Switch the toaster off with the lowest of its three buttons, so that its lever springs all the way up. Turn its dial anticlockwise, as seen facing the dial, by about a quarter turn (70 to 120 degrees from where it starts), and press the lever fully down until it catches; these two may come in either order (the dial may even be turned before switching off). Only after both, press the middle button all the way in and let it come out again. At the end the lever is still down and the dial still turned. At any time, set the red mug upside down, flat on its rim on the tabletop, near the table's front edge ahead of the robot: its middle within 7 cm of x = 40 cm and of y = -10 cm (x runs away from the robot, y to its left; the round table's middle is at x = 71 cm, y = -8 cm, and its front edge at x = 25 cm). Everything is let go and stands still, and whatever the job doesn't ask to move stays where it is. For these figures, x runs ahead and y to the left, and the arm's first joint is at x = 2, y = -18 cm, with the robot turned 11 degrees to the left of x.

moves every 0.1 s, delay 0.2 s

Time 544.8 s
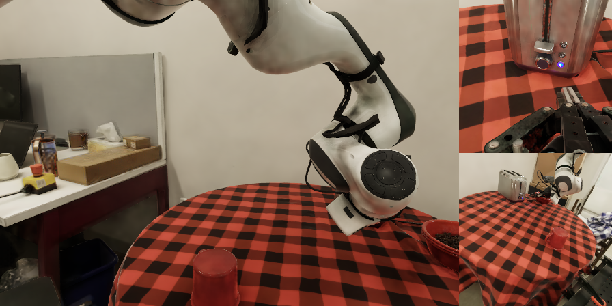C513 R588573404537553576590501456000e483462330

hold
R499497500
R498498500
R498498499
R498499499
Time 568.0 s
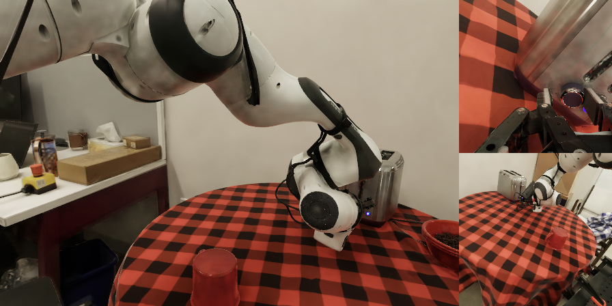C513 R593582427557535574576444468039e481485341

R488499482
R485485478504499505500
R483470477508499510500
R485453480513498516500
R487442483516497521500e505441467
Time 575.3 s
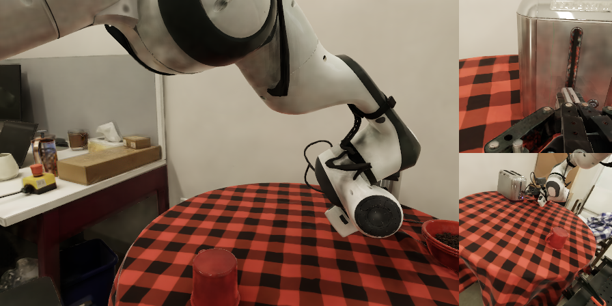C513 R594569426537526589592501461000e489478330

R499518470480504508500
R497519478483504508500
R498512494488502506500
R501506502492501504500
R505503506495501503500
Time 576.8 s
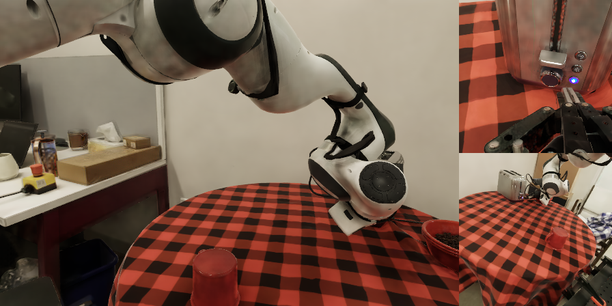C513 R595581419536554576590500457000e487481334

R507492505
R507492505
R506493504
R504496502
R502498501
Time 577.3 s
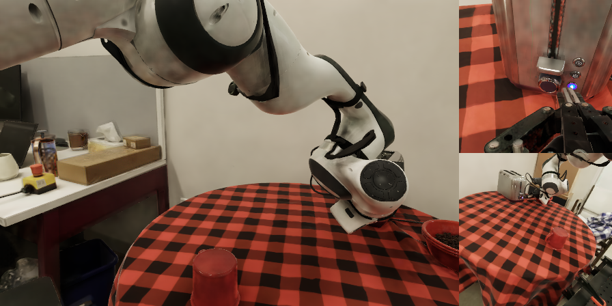C513 R597580420536553576590500457000e487482334

hold
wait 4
R501500500
R502500501
R503501503
R503501504
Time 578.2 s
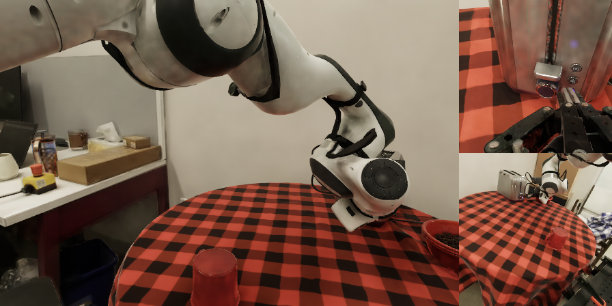C513 R597579420537553577590500457000e487483335

R503502504
R503502504
R503502503
R502502502
R502501501
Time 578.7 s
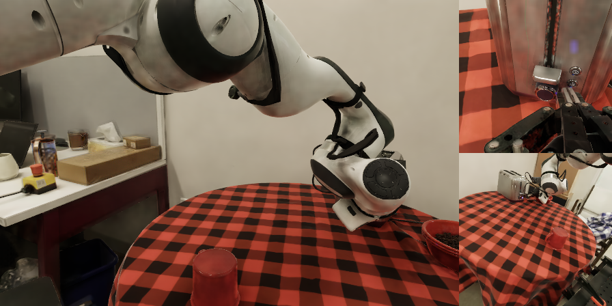C513 R598579421536553577590500457000e487484335

hold
R502500502
R502500503
R502500504
R502501505
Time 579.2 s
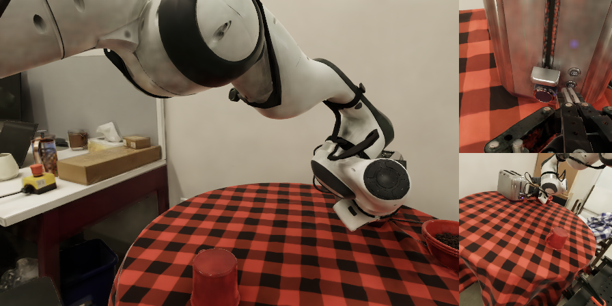C513 R599579422537553577590500457000e487485335

R501501504
R500501503
R500500503
R500500503
R500500503
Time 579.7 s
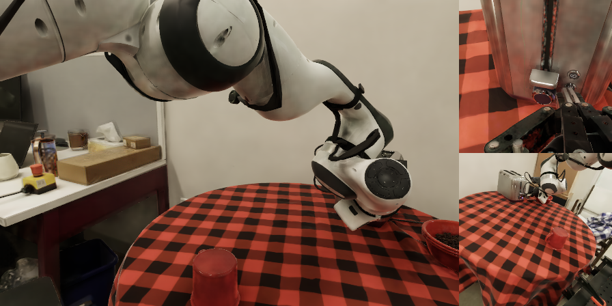C513 R599580422536553577590500457000e487486335

R500500503
R500500503
R500500503
R500500503
R500500503
R500500503
R500500503
R500500503
R494499495
R489499488
R481495480500500500540
R473489473500500500540
R465476470500499500540
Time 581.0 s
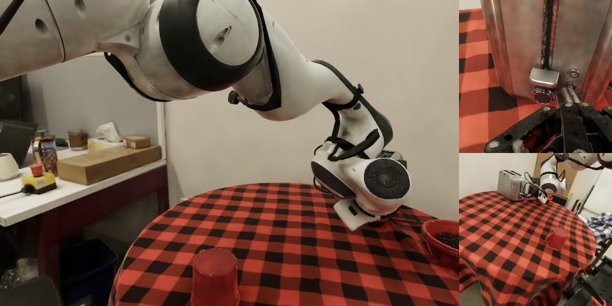C513 R599581421537553576590500456003e487484335

R458463470500498500540
R452455471501497500540
R446451472502496501540
R452462477502495501540
R460474483502495501537
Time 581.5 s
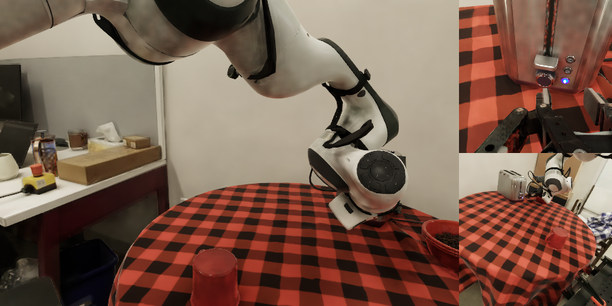C513 R593573413538554575589499455050e485472333

R468485489502496500528
R473492492503496500519
R477494494503496500510
R480493495503497500500
R484493494502497500500
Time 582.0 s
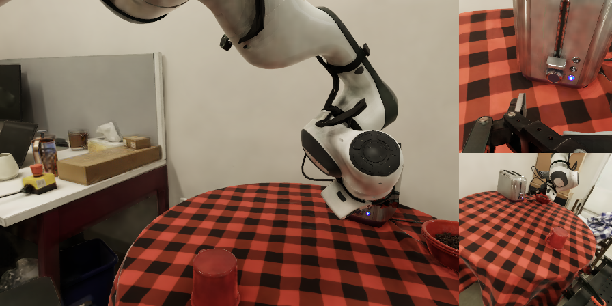C513 R587568410537555575590499456088e482461330

R487497493
R489503492
R491508493
R494510496
R498507499
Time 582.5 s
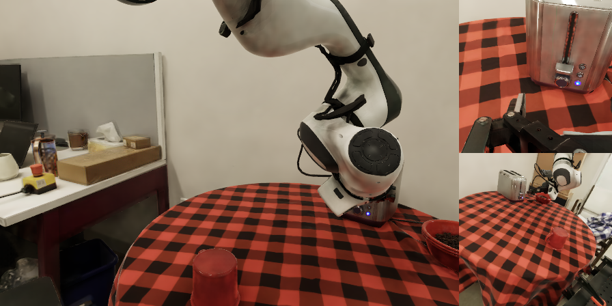C513 R583565409535552578591500459088e481457328

R501504501
R503501502
R504501501
R504501501
R504501501
R504501501
R504501502
R503501501
R503502501
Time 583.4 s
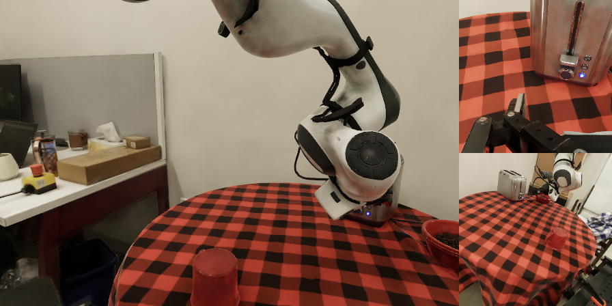C513 R582566409534553578591501459088e481456328

R502503500
R502503500
R502503500
R501502500
hold
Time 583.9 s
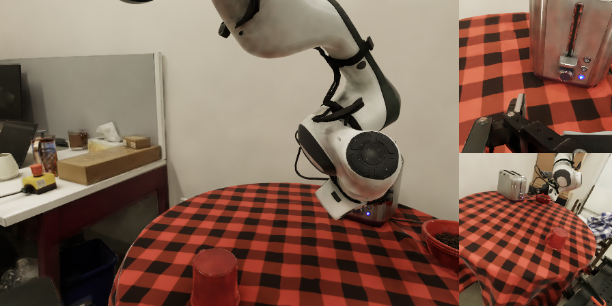C513 R583566409534553578591500459088e481457328

hold
hold
hold
hold
hold
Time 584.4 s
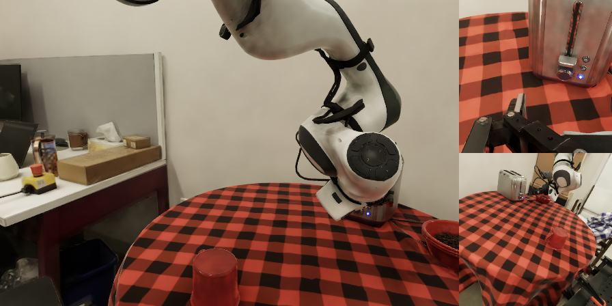C513 R583567409535553578591500459088e481457328

hold
hold
hold
hold
hold
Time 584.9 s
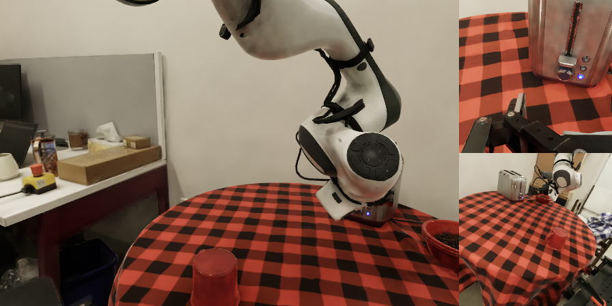C513 R583567409535553578591500459088e481457328

hold
hold
hold
hold
hold
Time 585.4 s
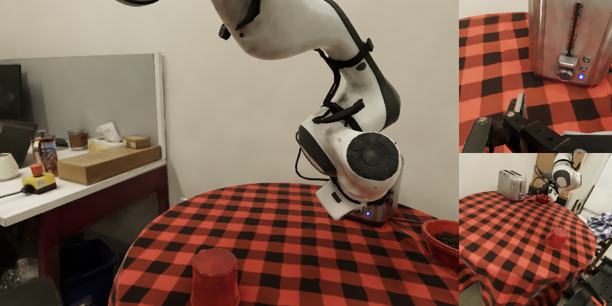C513 R583567409534553578591501459088e481457328

done
